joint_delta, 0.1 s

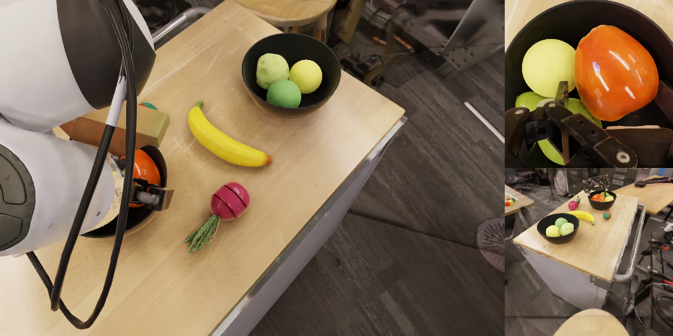R joints -10 37 -11 -80 15 91 41, 588 -141 54, -35 28 -89, 87 46 -20, 83. Camera 879 -195 553, -30 35 -89, 76 65 0

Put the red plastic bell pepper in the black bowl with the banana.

R499504501479513525504499
